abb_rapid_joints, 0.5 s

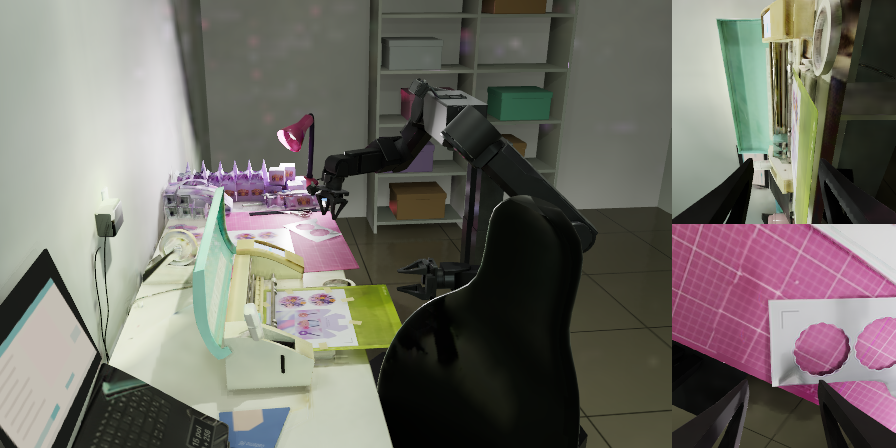R joints -12 51 31 -114 -48 -5 84, 329 -276 84, 15 7 -99, 55 -84 2, 54. L joints -46 -15 -9 102 -86 36 -14, 175 223 62, 100 -2 0, 0 0 -100, 50. Camera 502 1789 805, -9 -94 -34, -100 9 0
T_ROB_R: MoveAbsJ [-12.3,50.7,30.6,-114.0,-48.0,-4.8,84.3], vmax, fine, tool0;
T_ROB_R: g_MoveTo 53.6;
T_ROB_L: MoveAbsJ [-46.2,-15.2,-9.2,102.4,-85.8,35.7,-13.5], vmax, fine, tool0;
T_ROB_L: g_MoveTo 49.8;

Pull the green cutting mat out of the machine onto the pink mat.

T_ROB_R: MoveAbsJ [-14.7,53.2,35.5,-114.5,-50.4,-7.6,80.9], vmax, fine, tool0;
T_ROB_R: g_MoveTo 55.0;
T_ROB_L: MoveAbsJ [-40.5,-14.3,-9.8,97.3,-84.7,34.7,-12.9], vmax, fine, tool0;
T_ROB_L: g_MoveTo 50.2;
